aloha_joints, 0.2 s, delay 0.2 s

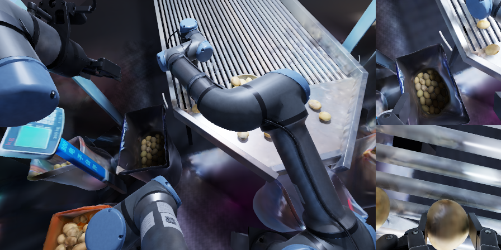R joints -54 -151 -43 -76 90 -88, 769 144 20, 0 0 -100, 84 54 0, 45. L joints -45 -53 -111 -85 70 41, 370 306 418, 46 -2 -89, -1 -100 2, 88. Camera 67 -1 755, 47 14 -87, 16 -98 -7
[-0.786, -0.933, -1.945, -1.490, 1.227, 0.709, 1.00, -0.940, -2.639, -0.751, -1.325, 1.577, -1.529, 0.51]

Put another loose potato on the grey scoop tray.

[-0.786, -0.933, -1.945, -1.490, 1.227, 0.709, 1.00, -0.939, -2.625, -0.728, -1.362, 1.577, -1.529, 0.05]
